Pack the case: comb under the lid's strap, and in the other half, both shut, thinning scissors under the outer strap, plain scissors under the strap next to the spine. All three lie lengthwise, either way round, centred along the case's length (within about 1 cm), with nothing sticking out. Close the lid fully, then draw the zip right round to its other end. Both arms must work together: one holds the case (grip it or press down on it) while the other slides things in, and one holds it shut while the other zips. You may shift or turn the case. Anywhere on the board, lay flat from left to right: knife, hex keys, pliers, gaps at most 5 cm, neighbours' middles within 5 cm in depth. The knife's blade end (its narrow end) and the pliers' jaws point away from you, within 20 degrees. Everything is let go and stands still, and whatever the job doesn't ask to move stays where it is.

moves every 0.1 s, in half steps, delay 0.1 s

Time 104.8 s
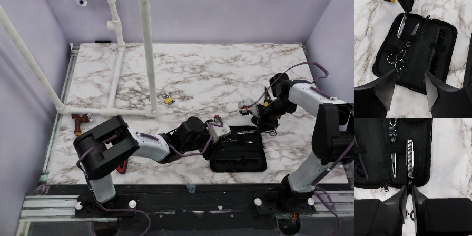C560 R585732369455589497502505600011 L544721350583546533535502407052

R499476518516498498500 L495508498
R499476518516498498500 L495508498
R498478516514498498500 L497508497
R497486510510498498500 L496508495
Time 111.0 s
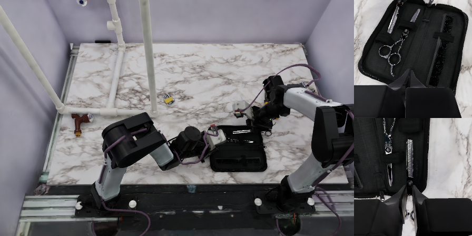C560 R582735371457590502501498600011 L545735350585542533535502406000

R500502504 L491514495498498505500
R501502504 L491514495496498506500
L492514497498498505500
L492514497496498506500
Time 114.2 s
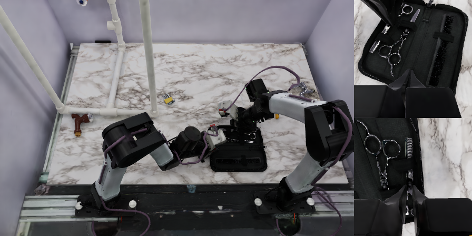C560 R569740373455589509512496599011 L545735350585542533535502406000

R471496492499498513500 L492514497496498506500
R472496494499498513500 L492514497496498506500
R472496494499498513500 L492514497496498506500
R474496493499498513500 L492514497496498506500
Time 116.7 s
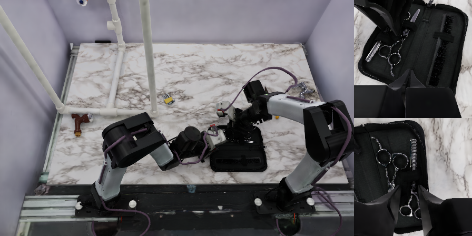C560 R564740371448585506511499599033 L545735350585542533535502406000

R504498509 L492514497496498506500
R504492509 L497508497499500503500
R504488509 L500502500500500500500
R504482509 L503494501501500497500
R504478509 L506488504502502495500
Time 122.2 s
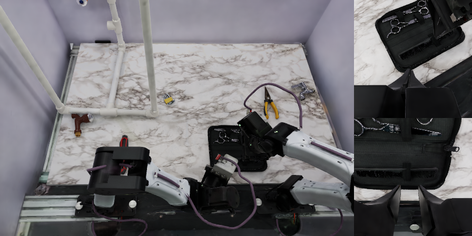C560 R575731336501593536600497504033 L542724325541543580589502454000

hold
hold
R496514500500502500500
R493524499500504500500
R493524499
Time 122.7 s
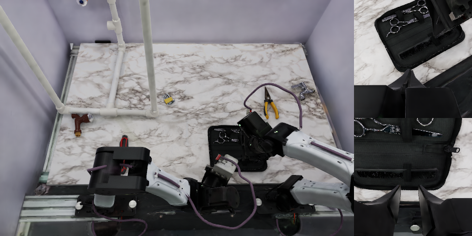C560 R574732336501593536600498504033 L542724325541543580588502453000

R494526500
R495522504
R497522503
R499522503
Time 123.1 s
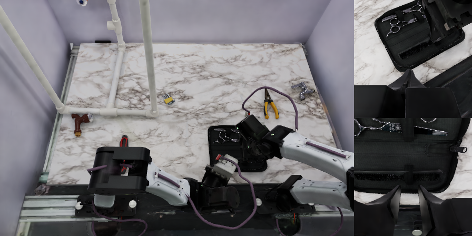C560 R573735335501593536600498503033 L542724325541543580588502453000

R498522505
R498518505
R500518504
R500514504
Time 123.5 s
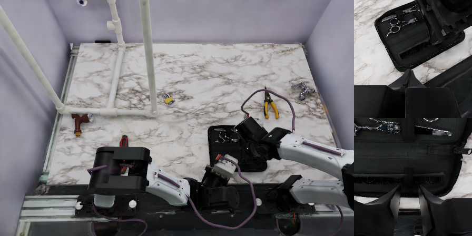C560 R573738335501593536600498503033 L542724325541543580588502453000

R501512502
R501508502
R501506502
R503504501
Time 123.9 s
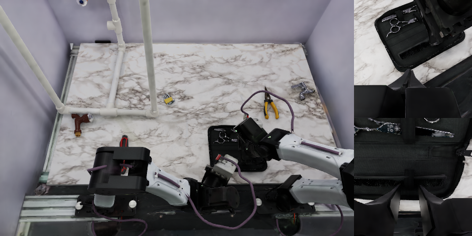C560 R573739335500593536600499503033 L542724325541543580588502453000

R503504501
R504504499
R504504499
hold
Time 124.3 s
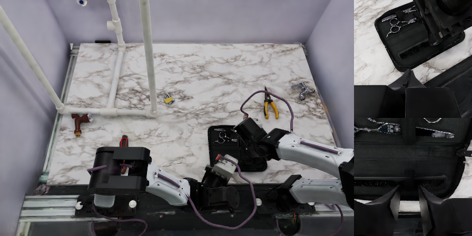C560 R573740335501593536600498503033 L542724325541543580588502453000

R503502501499502498492
R503502501499502498492
R502500499500500500484
R500500500500500500484
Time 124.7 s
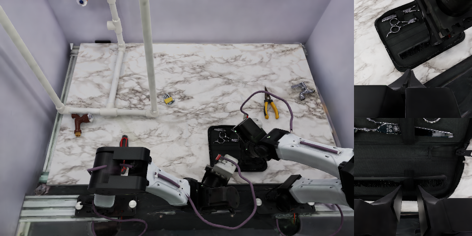C560 R573740335501593536600498502025 L542724325541543580588502453000

R500500500500500500485
R503500501500500500489
R503500501500500500493
R502500499500500500493
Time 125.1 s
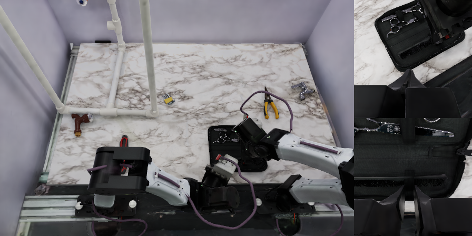C560 R573740335501593536600498502016 L542724325541543580588502453000

R502500499500500500493
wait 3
R500498500494500500490
R500496500488500498490
R500492500480500499490
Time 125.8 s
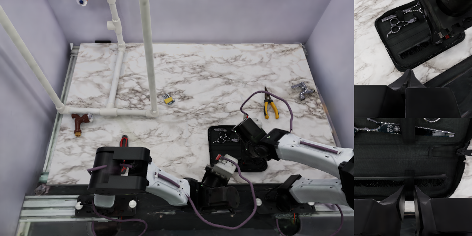C560 R573740335501593536600498502016 L542724325541543580588502453000

R498488501474498500490
R499482503468498500490
R499478503466496501490
R499474503464496502490
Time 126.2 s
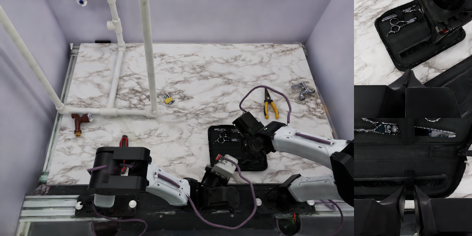C560 R573739336502597525600497501016 L542724325541543580588502453000

R498474501462496502490
R497472499460496503490
R497472499458496502490
R497470499458496502490
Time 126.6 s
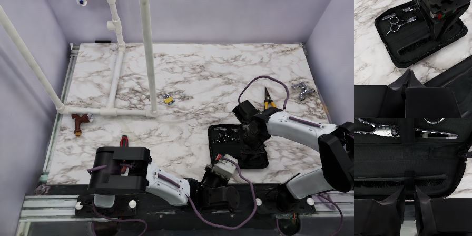C560 R573736337503600507600497502016 L542724325541543580588502453000

R497470499456496503490
R497470499456498503490
R497470499457498505490
R497470499458498504490 L525508503
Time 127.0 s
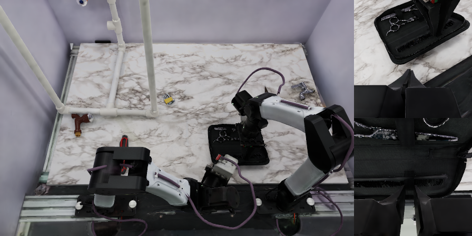C560 R573733338503599487600497503016 L542724325541543580588502453000

R497472499460498503490 L552514507500502500500
R497472499463498504490 L570516513
R497474499465500505490 L584502516499504492500
R497476497474500504490 L566484514497504488500
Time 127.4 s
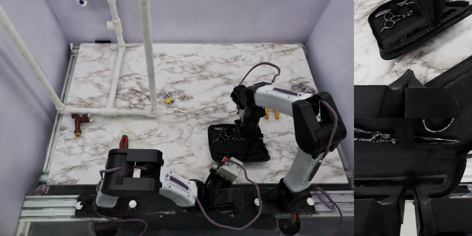C560 R573731340503595470600497503016 L546730326539545580588508453000

R496478500478500505490 L559476517498504486500
R496480500479500506490 L553476520498504486500
R496480500481500506490 L550476517498502486500
R496482500485500506490 L546478518499502487500
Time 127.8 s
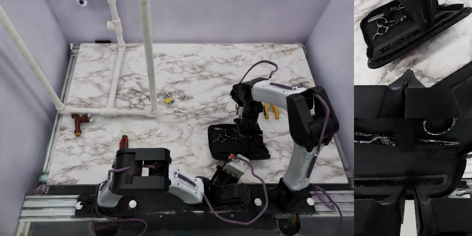C560 R573730341504593462600498503016 L551731329540545580587507452000

R495484498491500504490 L542476518499502487500
R497484497493500505490 L542474518498502486500
R497484497493500505490 L540474518498502486500
R497484497493500505490 L540474518498502486500
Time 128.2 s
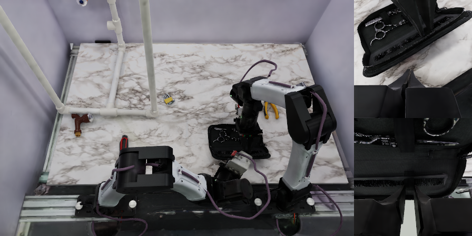C560 R573730341504592460600498503016 L553731331540546580587507452000

R497486497493500505490 L539474517499502487500
R497486497495500504490 L539474517499502487500
R495488493495500504490 L538474513499502487500
R495490493 L533474508498502486500
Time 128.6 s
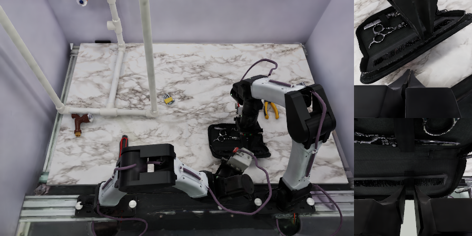C560 R573729341503591459600498504016 L555731334540546579587508452000

R495492493 L531474503500502485500
R495494493 L529474501500500485500
R498496494 L529474501500500485500
R498498494 L527476502499500487500
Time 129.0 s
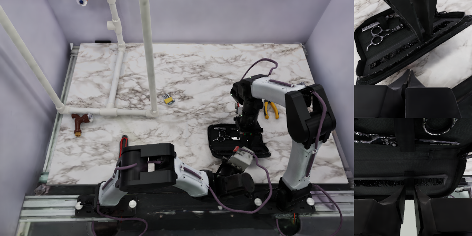C560 R573728341502591458600500504016 L555731334541546579587507451000

R499498496 L524478501499500487500
L518484501501500491500
L509492501
hold
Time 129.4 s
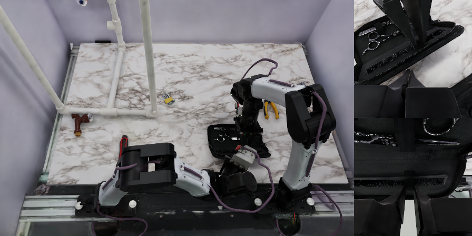C560 R573728341502591458600500504016 L558728334543543579587503451000

hold
hold
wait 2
R502500499499502498514
R502500499499502498513
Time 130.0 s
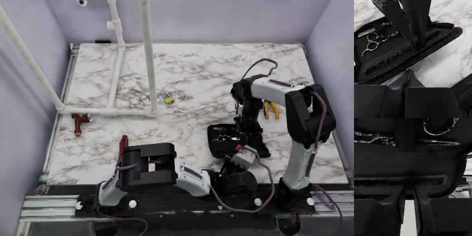C560 R573728341502591458600500504016 L559728334543543579587502451000

R502500499499500498511
R501504504
R502506506
R503506507
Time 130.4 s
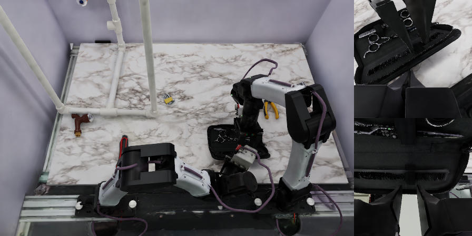C560 R573727340501590456600501503028 L559728334543543579587502451000

R504498516
R503490525
R508478536506504498500
R513468542504508499500
R528474532503524497500
R537484522502538495500
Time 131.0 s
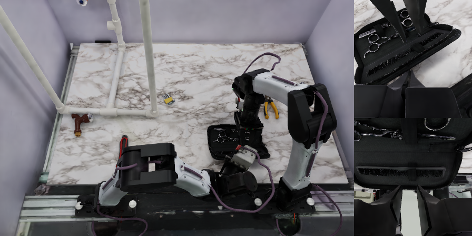C560 R572724345498592460600502501028 L559728334543543579587502451000

R543492511502546495500
R542492507507552495500
R541492505511552496500
R537496511513554495500
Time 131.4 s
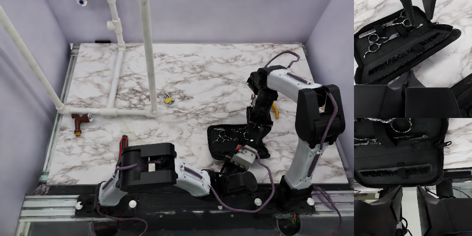C560 R579722346492592461598499479028 L559728334543543579587502451000

R533500517516556496500 L494484513502494499500
R532502520514556497500 L493468525504490499500
R532504520513556495500 L492454540506486498500
R532502521515556494500 L491442553509482494500
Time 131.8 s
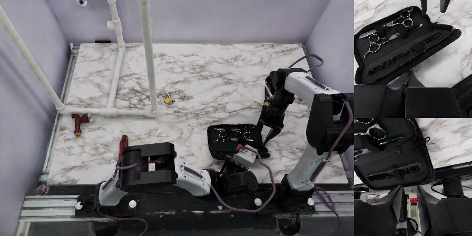C560 R584720346486594469589498454028 L559727335543543579588503452000

R534504521514556492500 L491438564510482494500
R535502523514556492500 L490436567510482494500
R538502524512558493500 L491438568510482494500
R538504524512558493500 L493440568512482493500
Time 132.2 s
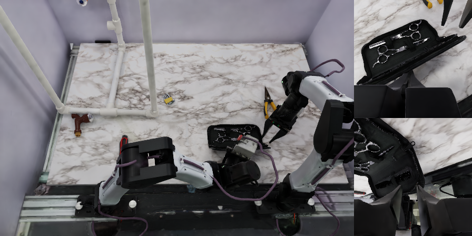C560 R589720347482596478573498432028 L559723343537541583591503458000

R538504524511558491500 L494450569512482493500
R538504524511556489500 L494458571512482493500
R535508523511556489500 L497474572512482493500
R534514521510556487500 L499490572514482492500
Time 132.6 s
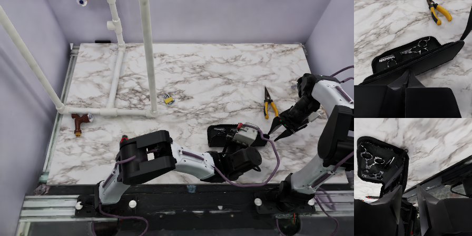C560 R593719349481597486551498414028 L559717353532537587594503465000

R528524515507558486500 L501512566512482493500
R519530516507556486500 L501520560512484493500
R516528517508544488500 L502512542510488494500
R515530520508538488500 L503508533510490492500
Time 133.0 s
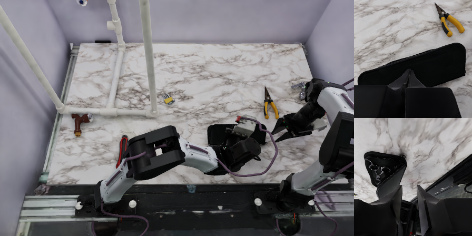C560 R594722348481598491526496403028 L559721364524532592596504473000

R515530520508536488500 L504504526510490492500
R513530516507534486500 L506504526509490490500
R512528514506530487500 L503508523508490493500
R513520516506522489500 L499504518506492493500
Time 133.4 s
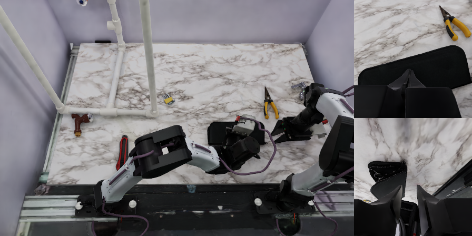C560 R593725349483598494513496401028 L559723366522529593597504476000

R513516516507516491500 L500502515504494494500
R512512514508510493500 L501502513504494494500
R510510513506506493500 L502504514504494494500
R509508511506504493500 L500508515504494494500
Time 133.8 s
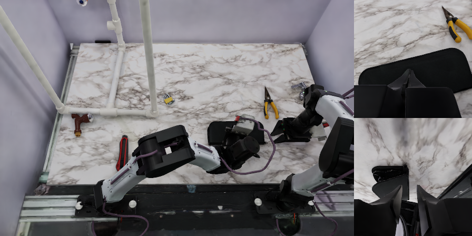C560 R593726350485599496506497400028 L559725368520528594597504478000

R509508511506502493500 L498508512504496494500
R507508508504502494500 L499502509502496495500
R506506504 L500496506502498495500
R503502503 L500494504
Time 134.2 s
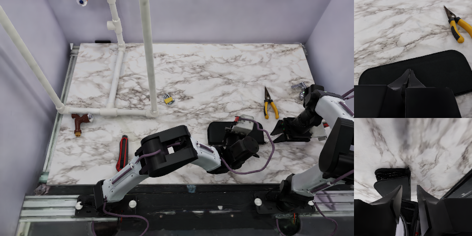C560 R594727351487599498504498400028 L559727369519527594598503479000

L500494504
L500494504
L499496503
hold
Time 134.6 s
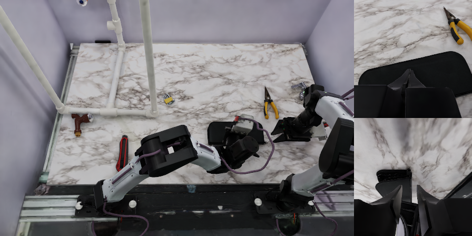C560 R595727351488599498504499400028 L560726369519526595598502479000

hold
hold
hold
L497504499
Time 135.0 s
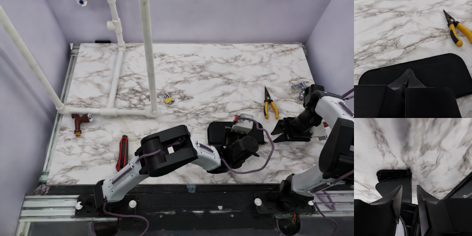C560 R595727351488599498504499400028 L560726370519525595598501480000

L497504499
L497504499
L497504499
hold
R496518501 L496506491504502500540
R491536504 L493510481511504500540
R489548504 L490514474513504499540
R487552510 L491518471514506498517
R488550513 L500514472512506497513
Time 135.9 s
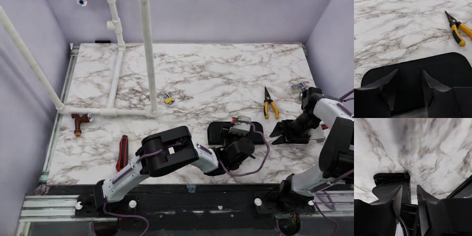C560 R594731350488599497504498400028 L558727369519522596598502480046

R491544515 L504508477509506496505
R493534514 L504504483506504498500
R492530512 L504508488
R491528510 L504514488
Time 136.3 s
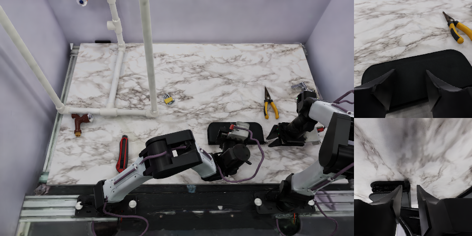C560 R593736351488599498503498400028 L558728367521517596598501479054

R492524507 L504518488
R493518505 L504520488
R496512506 L504520488
R495512504 L504522488
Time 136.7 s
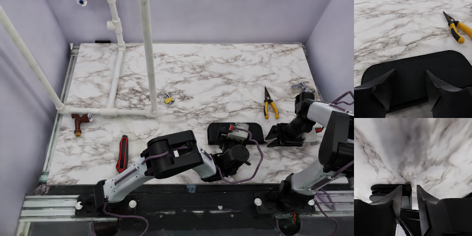C560 R593738351488599499503499400028 L557729367521516597598500479054

R494512502 L504526488
R494512500 L503526486498504505500
R494510500 L503526486499506507500
R496504501 L505526485497506508500
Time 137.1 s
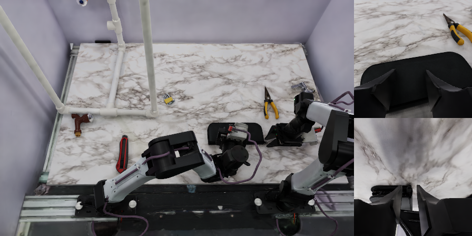C560 R592739352488599498504499400028 L557729367520515597598498480054

L505526485497506508500
L503528486497506508500
L505526485497506508500
L504526488497506508500
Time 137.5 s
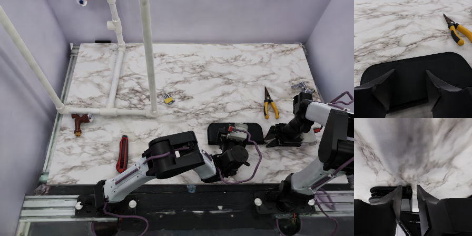C560 R592739352488599498504499400028 L557729367520514597598498480054

L504526488496506510500
L504526488496506510500
L502524488496506510500
L502524488496504510500
L502522488497504508500
L503522490497504508500
L501522491497504508500
L501522491497504508500
L501520491497504508500
L501520491497504508500
L501520491497504508500
L501520491497504508500
L501520491497504508500
L501520491497504508500
L501520491496504506500
R500500500500500500492 L501520493496504506500
R500500500500500500492 L501520493497504508500
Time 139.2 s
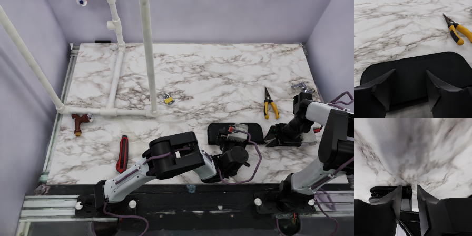C560 R592739352488599498504499400027 L557729367520514597598498480055

R500500500500500500484 L501520493496504506500
R500500500500500500487 L501520491496504506500
R500500500500500500488 L501520491496504506500
R500500500500500500492 L501522491496504506500
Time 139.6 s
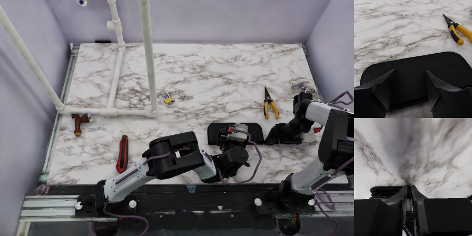C560 R592739352488599498504499400010 L557729367520514597598498480055

R500500500500500500493 L501520493496504506500
R500500500500500500495 L501520493496504506500
L501520491496504506500
L501522491497504508500
L501520493496504506500
L501520493496504506500
L501520493496504506500
L501522491497504508500
L501522491497504508500
L501520493496504506500
L501520493496504506500
L501520491496504506500
L501520493496504506500
L501520493496504506500
L501520493496504506500
L501520491496504506500
R503500518500498500492 L501520491496504506500
R504500537500496500492 L501522491497504508500
R503498551502480499492 L501520493496504506500
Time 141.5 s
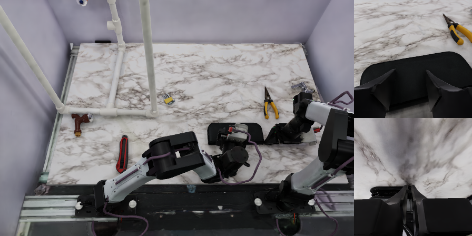C560 R592740352488599497504497400009 L557729367520514597598498480055

R502498558504464499492 L501520493496504506500
R498498555506452498492 L501520493496504506500
R498498553506446500492 L501520493496504506500
R494498550506444500492 L501520491496504506500
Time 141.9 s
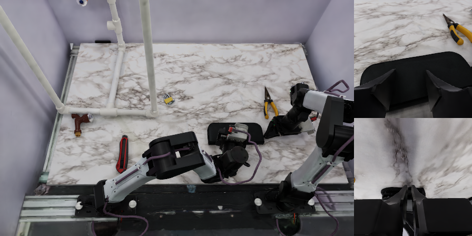C560 R594740360489599494518496402009 L557729367520514597598498480055

R492498544505442502492 L501520493496504506500
R491498542503442501492 L501520493496504506500
R490498541503440501492 L501520491496504506500
R487498538501440502492 L501520493496504506500
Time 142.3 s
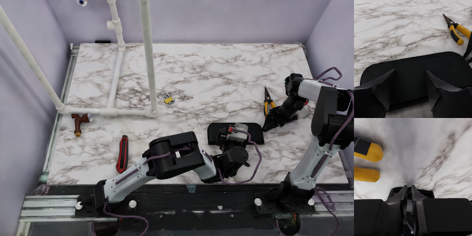C560 R594740367491599493543497410009 L557729367520514597598498480055

R484498536501440502492 L501520491496504506500
R479498532501440502492 L501520493496504506500
R473498530501440502492 L501520493496504506500
R466496522503442501492 L501520491496504506500
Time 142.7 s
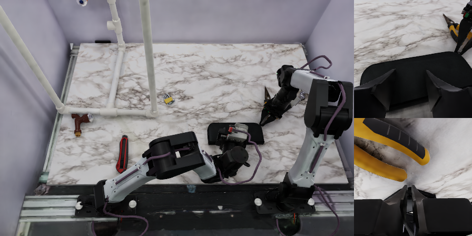C560 R594740374493599490566497425009 L557729367520514597598498480055

R462496518501442502492 L501520493496504506500
R460496512501442502492 L501520493496504506500
R458498508501442502492 L501520493496504506500
R456498503501442502492 L501520491496504506500
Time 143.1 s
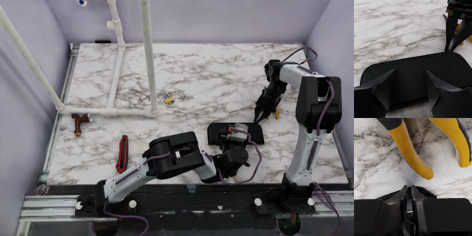C560 R589739377496599488584497446009 L557729367520514597598498480055

R458498502500442500492 L501520491496504506500
R458498502500442500492 L501520491496504506500
R458498502500442500492 L501520493496504506500
R459498499500444500492 L501520493496504506500
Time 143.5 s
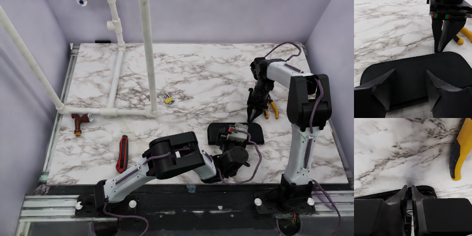C560 R583740379499599488596498471009 L557729367520514597598498480055

R459498499500442500492 L501520491496504506500
R455498496500452500492 L501520491496504506500
R451500496498462501492 L501520493496504506500
R447498496499478503492 L501522493497504508500
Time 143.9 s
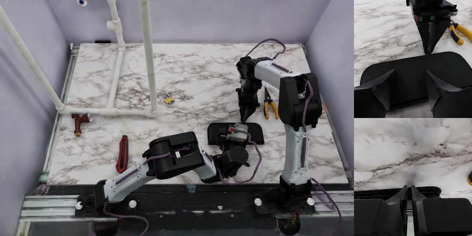C560 R577739380502599489600497496009 L557729367520514597598498480055

R444500495497488503492 L501520491496504506500
R439498494499494503492 L501520493496504506500
R435498494 L501520493496504506500
R431498495 L501520491496504506500
